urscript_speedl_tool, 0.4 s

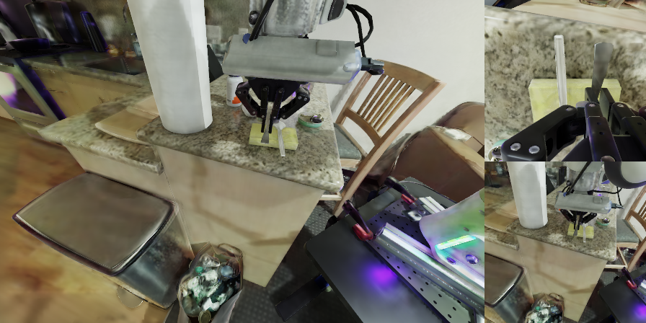R 64 176 316, 6 98 19, -98 3 18, 8. Camera 238, 4 66 75, 100 -6 0

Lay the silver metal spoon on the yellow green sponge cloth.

speedl(in_tool([0.005, 0.001, 0.029, -0.01, -0.01, 0.00]), a=5)
rq_move(254)
